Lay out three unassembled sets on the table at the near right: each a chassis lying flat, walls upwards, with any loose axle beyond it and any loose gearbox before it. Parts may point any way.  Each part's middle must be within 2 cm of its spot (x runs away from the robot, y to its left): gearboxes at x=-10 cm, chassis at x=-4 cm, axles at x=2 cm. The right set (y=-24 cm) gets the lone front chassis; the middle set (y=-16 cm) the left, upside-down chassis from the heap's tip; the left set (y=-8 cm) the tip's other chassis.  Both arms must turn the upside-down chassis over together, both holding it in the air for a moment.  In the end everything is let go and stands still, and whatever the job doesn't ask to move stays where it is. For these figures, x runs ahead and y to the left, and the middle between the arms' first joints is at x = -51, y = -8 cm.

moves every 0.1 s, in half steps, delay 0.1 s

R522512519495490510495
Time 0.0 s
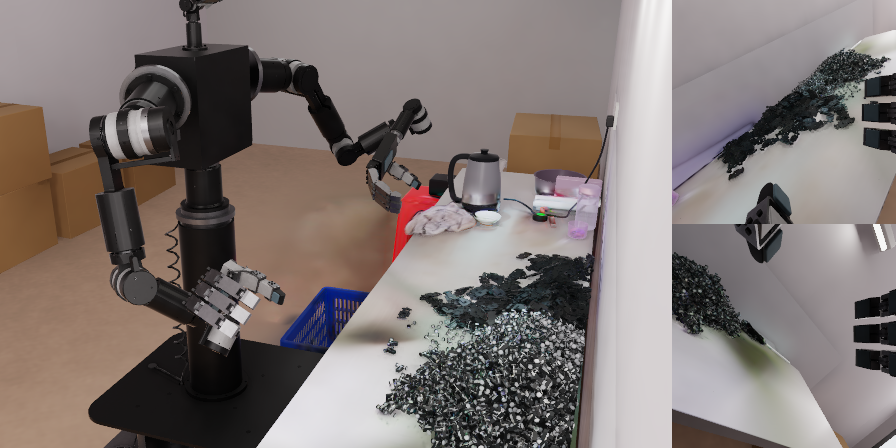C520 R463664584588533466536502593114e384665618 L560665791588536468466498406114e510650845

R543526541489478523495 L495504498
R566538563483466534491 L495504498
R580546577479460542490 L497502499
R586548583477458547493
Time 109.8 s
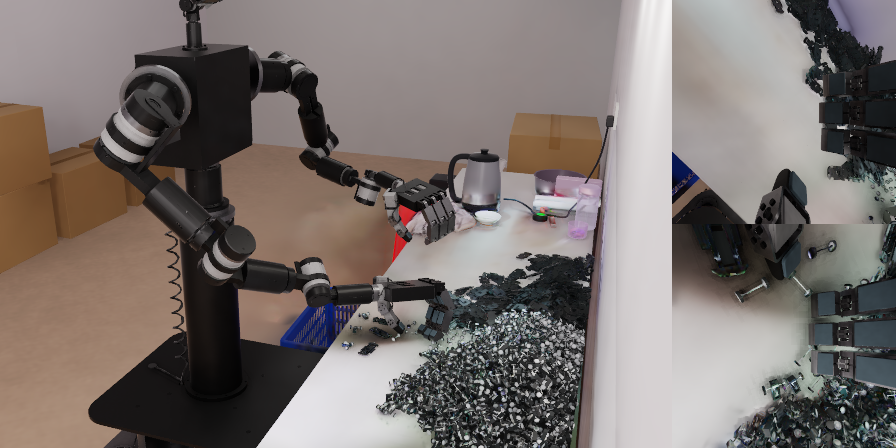C520 R549722663500599484405505531039e435654614 L563693751512599507593491463046e482657854

R506502498501500502495e496504518
Re494506517
R499502496
hold
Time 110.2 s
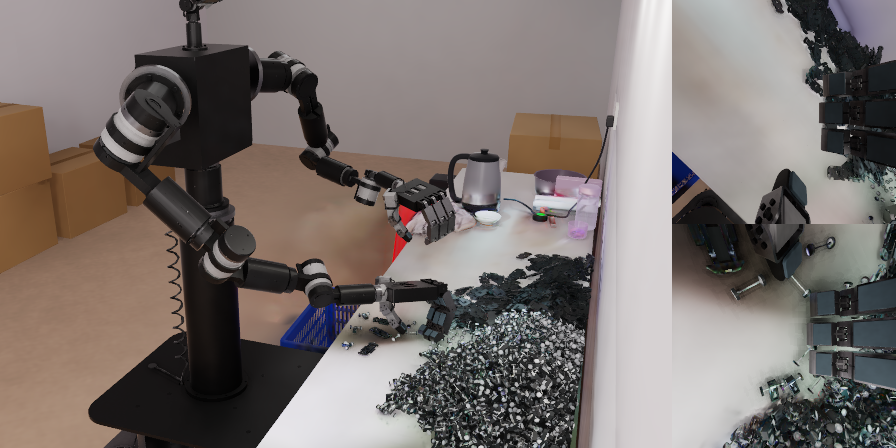C520 R550722663499599485405504531035e435654616 L563693751512599507593491463046e482657854

hold
hold
hold
R497500499
R496500500499498498500
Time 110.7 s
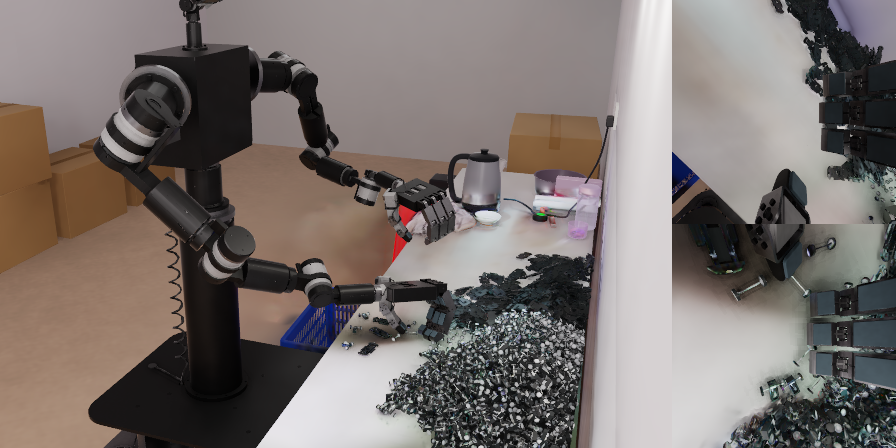C520 R550722663499599484405504531035e435654616 L563693751512599507593491463046e482657854

R495500498
R495498498
R496498495e488506507
R498500494e490506508
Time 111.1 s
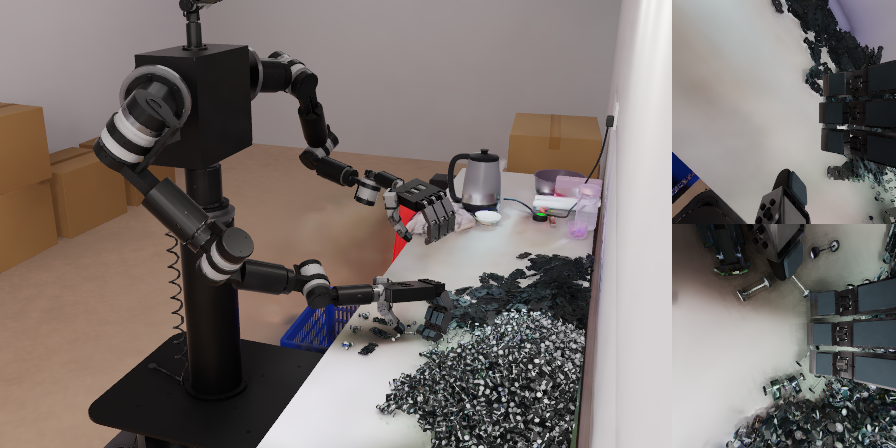C520 R549722663499599484405504530035e434655615 L563693751512599507593491463046e482657854

R500502494
R499500496
R499500498
R502502499
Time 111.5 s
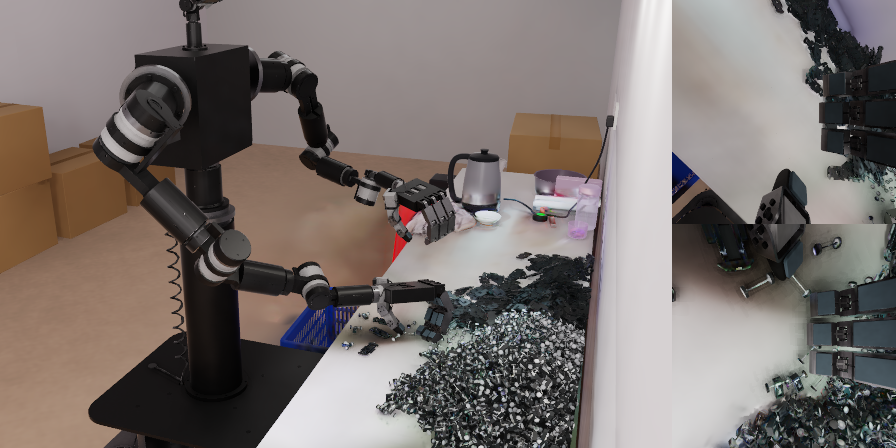C520 R548722662499599484405504530035e433655616 L563693751512599507593491463046e482657854

hold
hold
hold
hold
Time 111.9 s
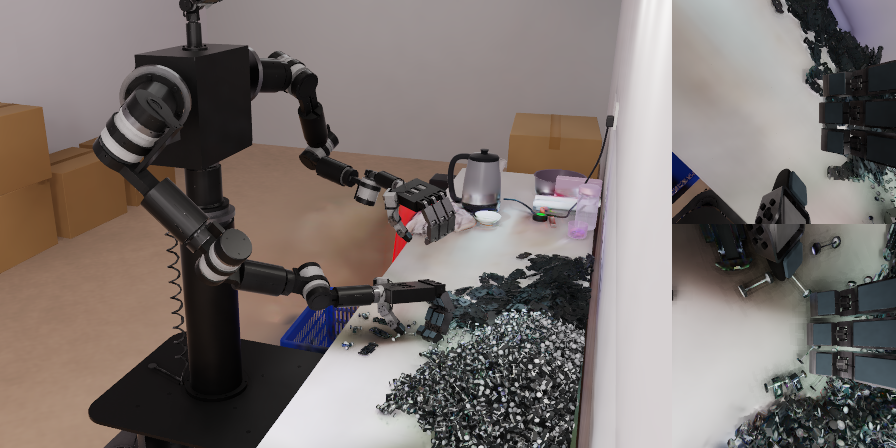C520 R549722662500599484405504530035e433655616 L563693751512599507593491463046e482657854

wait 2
R500498500498498501505
R500498500497496499505
R500496500
R500496500499498496500
hold
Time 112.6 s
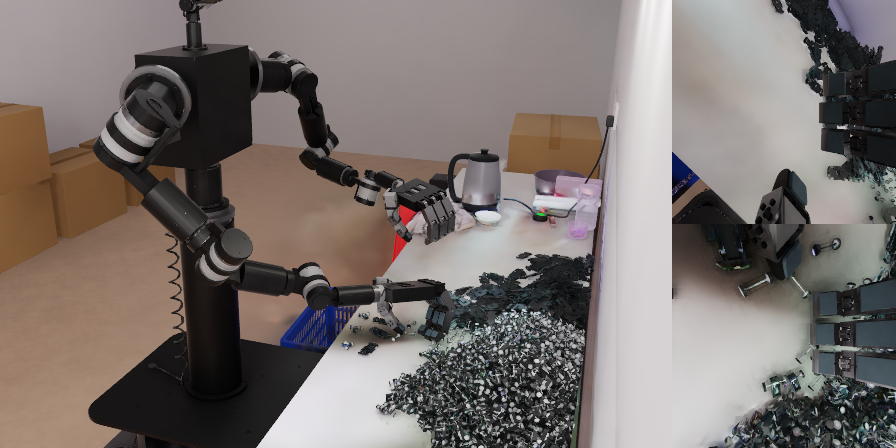C520 R549722662500599483404505528040e433655615 L563693751512599507593491463046e482657854

hold
hold
hold
hold
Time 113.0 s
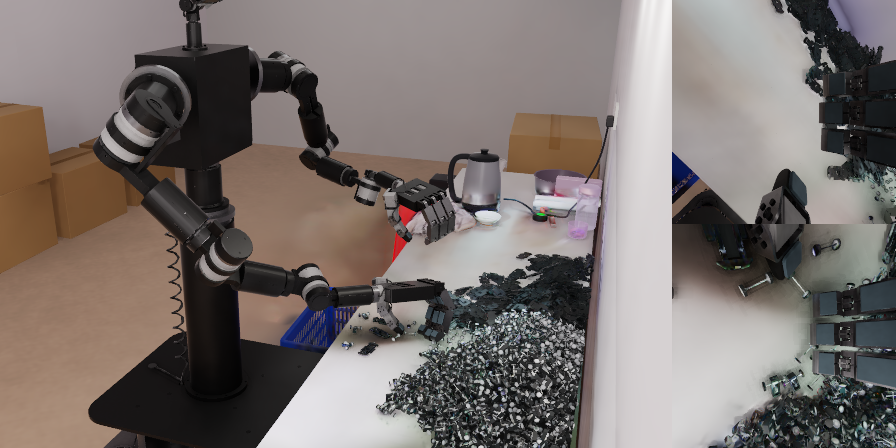C520 R549722662501599483404506528040e433655615 L563693751512599507593491463046e482657854

hold
R499500498
R498502494
R498502494
R498500494
R500500496501500502500
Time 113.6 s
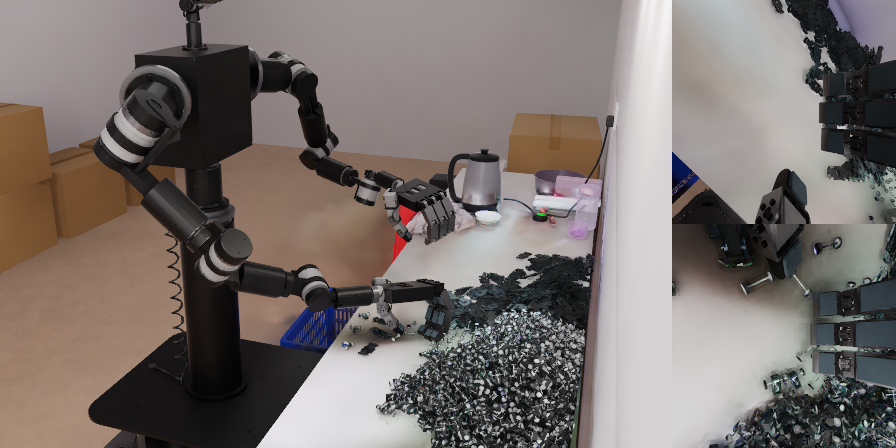C520 R548722661502599483404506528040e433655614 L563693751512599507593491463046e482657854

R501504497501500504500
R502504499501500504500
R502504499500502504500
R502502499499502503495
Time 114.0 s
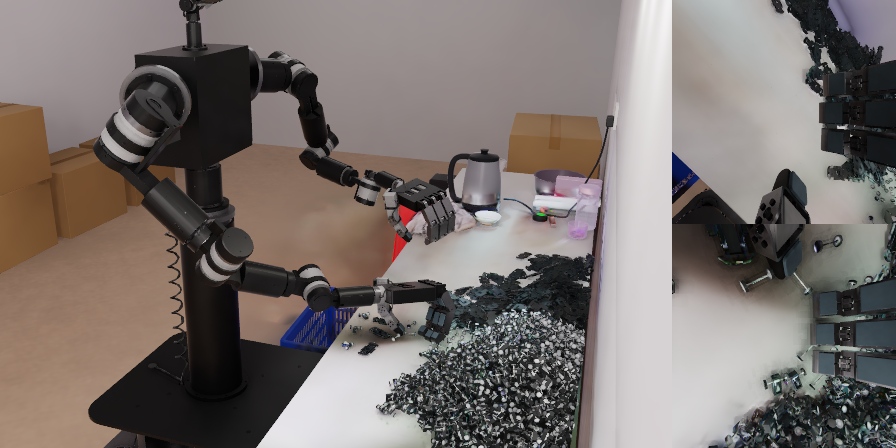C520 R549722661499599484404504528040e434654614 L563693751512599507593491463046e482657854

R498502501501500502495
hold
hold
hold
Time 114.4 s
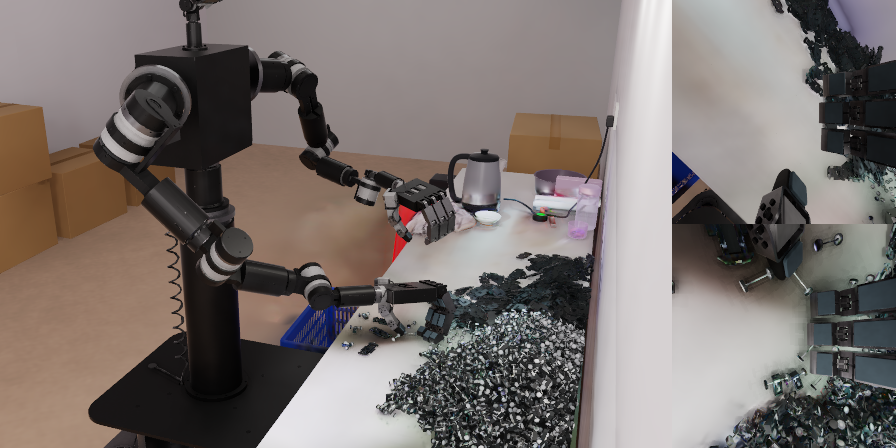C520 R549722661498599484404503529035e434654614 L563693751512599507593491463046e482657854

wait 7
R500502500500500500495
R500502500501500502495
hold
R502502499
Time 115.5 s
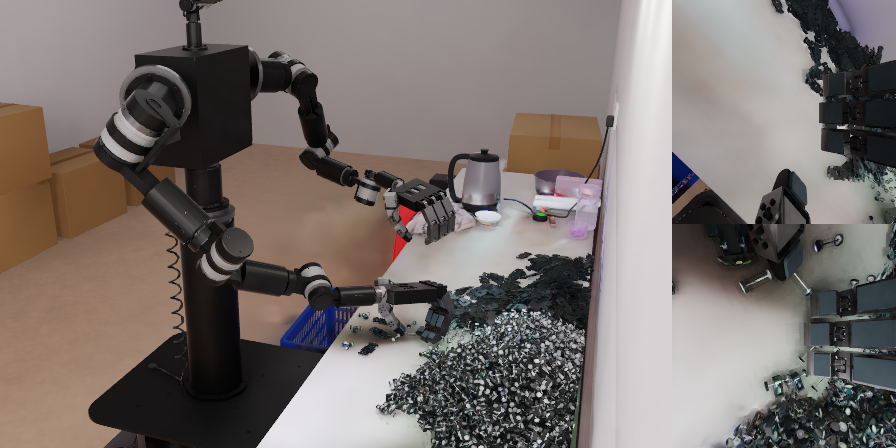C520 R549722661497599485404502529030e434654614 L563693751512599507593491463046e482657854

R502502499501500502495
R499502498499500503495
hold
hold
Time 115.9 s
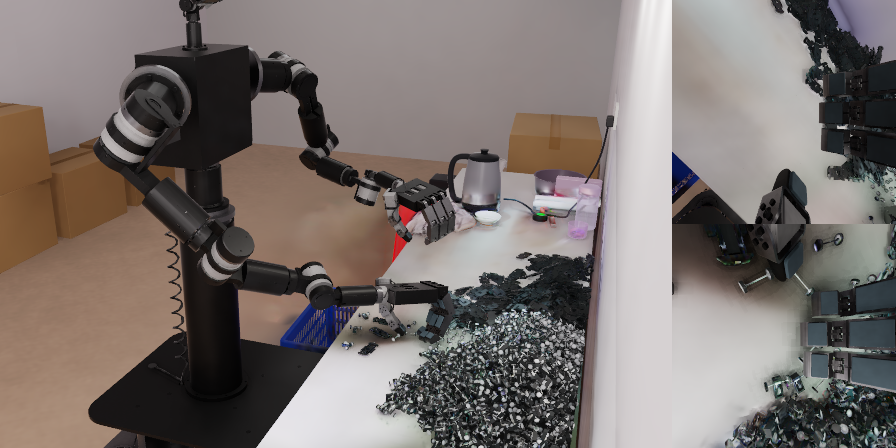C520 R549723661496599485404500529025e435654614 L563693751512599507593491463046e482657854

hold
hold
R500492500
R501484502
R501474502
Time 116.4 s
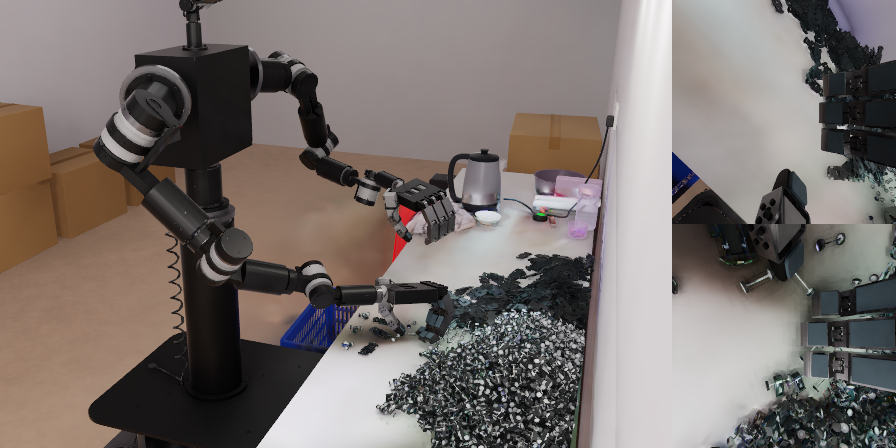C520 R549722661496599484404500529025e434655614 L563693751512599507593491463046e482657854

R501468502
R500480500
R500496500
hold
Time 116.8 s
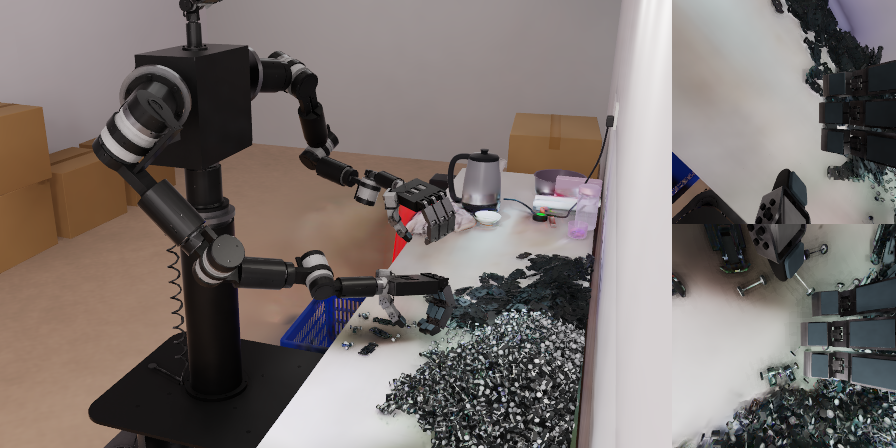C520 R549717661496599485404500529025e432656614 L563693751512599507593491463046e482657854

hold
hold
hold
R490498480499510498500
R478498459499522498500
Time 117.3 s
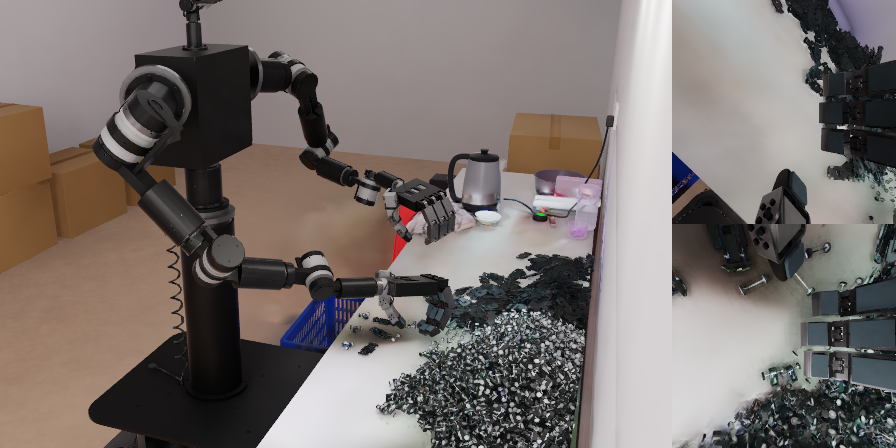C520 R549717660496599484405501530025e430656616 L563693751512599507593491463046e482657854

R469500452503528501500
R467502452503528501500
R467502451501528502500
R467502451501528502500
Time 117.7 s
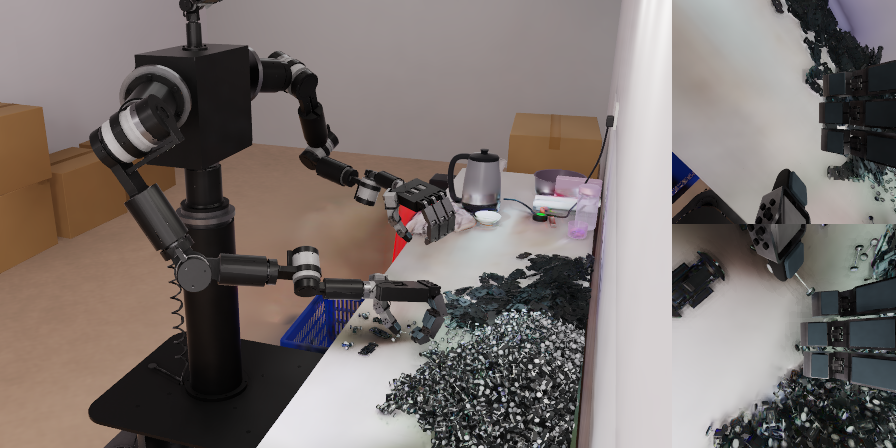C520 R543717649494599485412502548025e417661627 L563693751512599507593491463046e482657854

R469502452502528499500
R469502452500528500500
R475508460500522500500
R479516474502518499500
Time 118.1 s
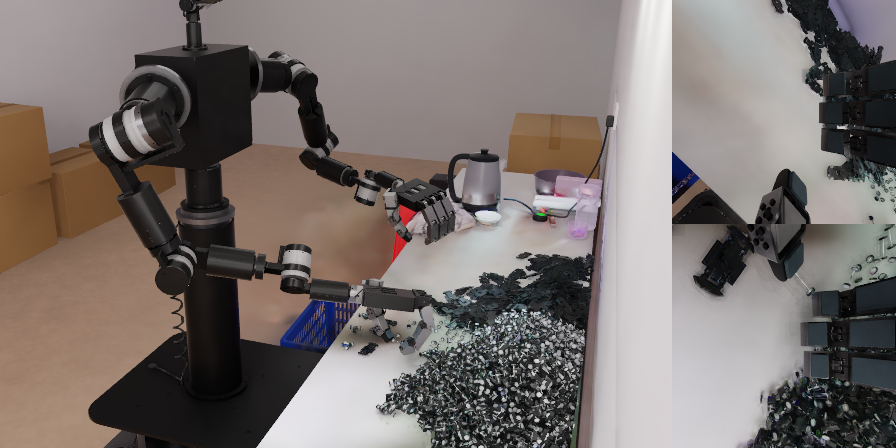C520 R537717639491599486424502565025e409661639 L563693751512599507593491463046e482657854

R490520485500510500500
R497522497
R500514500
hold
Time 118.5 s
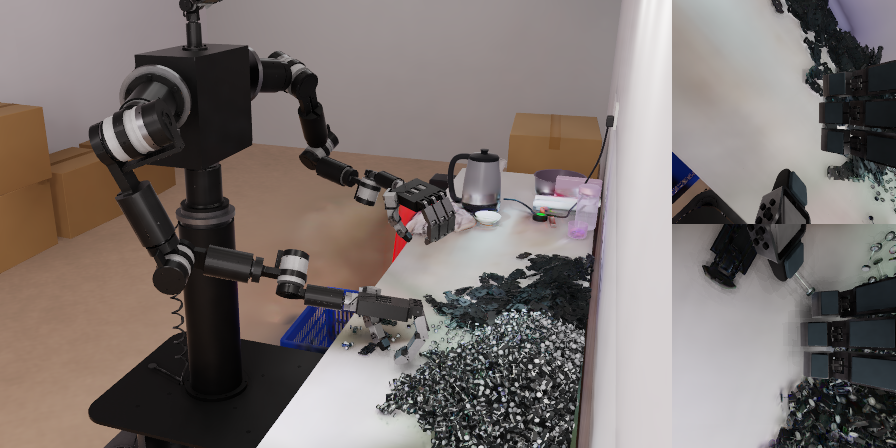C520 R535721636489599487428501569025e408661641 L563693751512599507593491463046e482657854

hold
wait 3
R500502500
R500506500
R500506500
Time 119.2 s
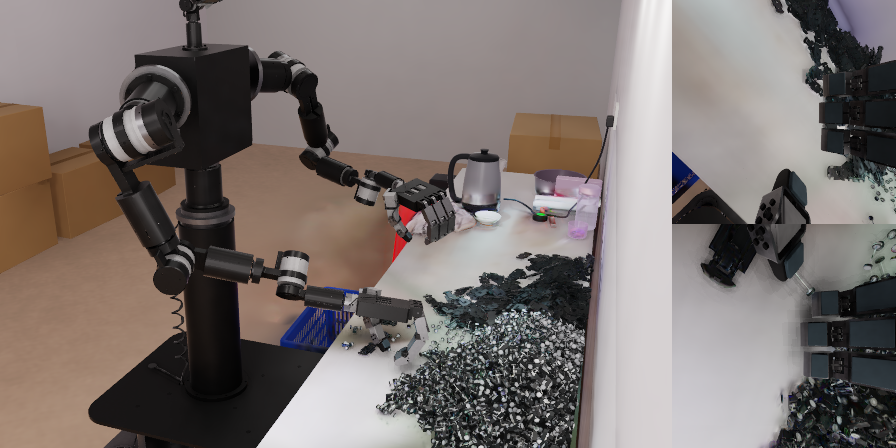C520 R535722636490599487428501569025e408661640 L563693751512599507593491463046e482657854

hold
R500504500
R500504500
R498504501
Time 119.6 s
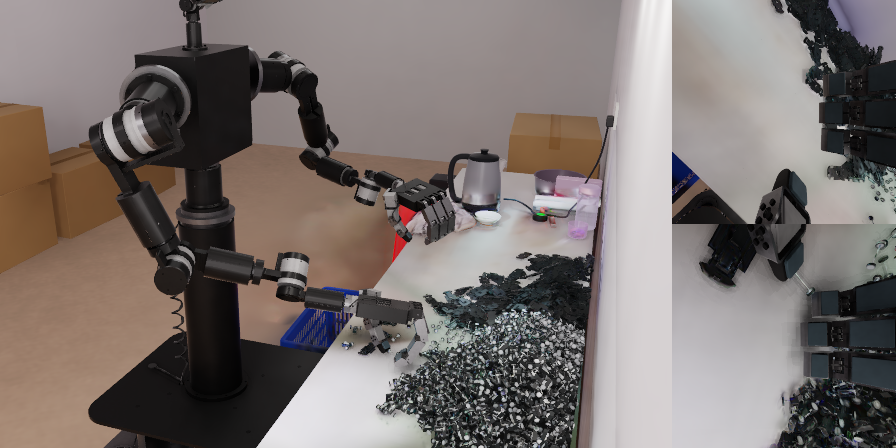C520 R535723636490599487428501569025e409661640 L563693751512599507593491463046e482657854

R500500500
R500500500
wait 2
R498502501
R498504501
R498502501501500502509
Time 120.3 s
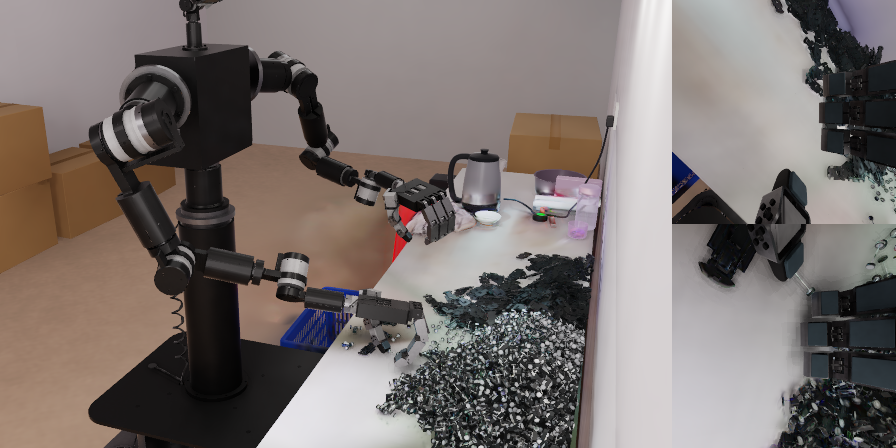C520 R535723636490599487428502569025e409661639 L563693751512599507593491463046e482657854

R500500500500500500509
R500498500499500498507
R500498500497500497500
R498498501497500497506
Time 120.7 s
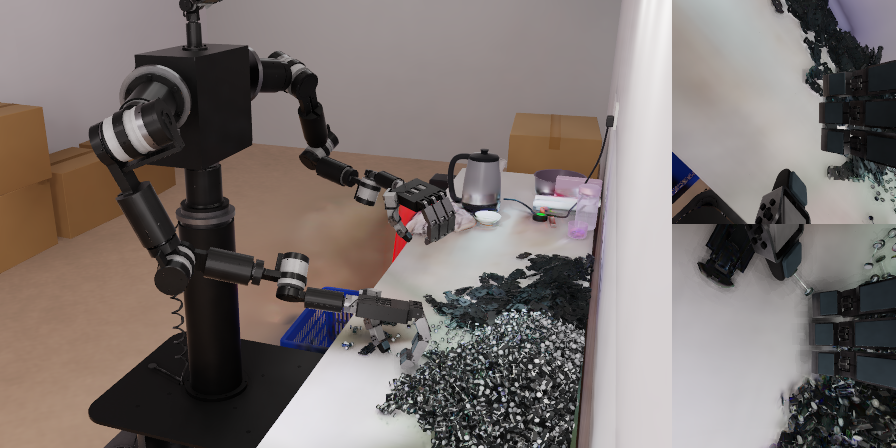C520 R535722636491599487428502569038e408661639 L563693751512599507593491463046e482657854

R496496501497500497500
R496496501497500497506
R498496501497500497500
hold
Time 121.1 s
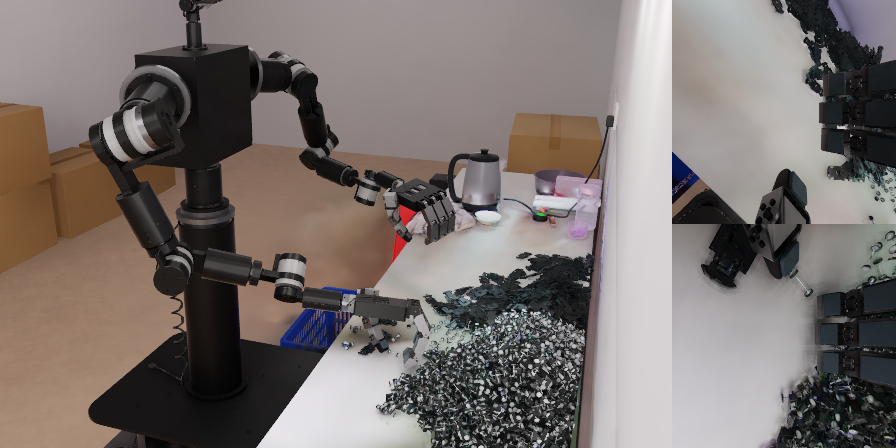C520 R535721636493599485428505569048e407661639 L563693751512599507593491463046e482657854

hold
hold
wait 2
R500480500
R500460500
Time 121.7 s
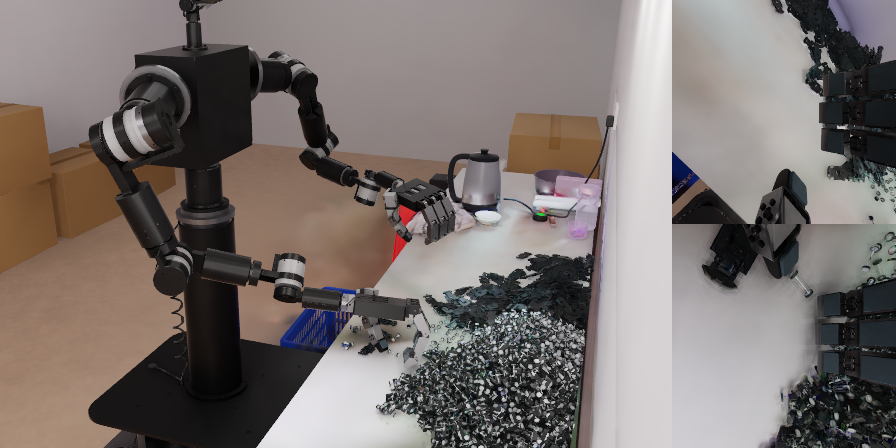C520 R534721636493598484428506569048e407661640 L563693751512599507593491463046e482657854

R489436489
R483420477
R454438447501504497500
R430456421502506495500
